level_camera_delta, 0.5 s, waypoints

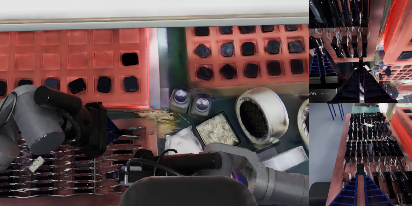R -99 1017 21, -84 54 -3, -3 0 100, 14. L -94 966 121, 41 91 1, -2 0 100, 9. Camera 1062, 0 98 20, 100 0 0

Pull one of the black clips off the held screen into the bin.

R501507499500500499486 L499500500500500500491
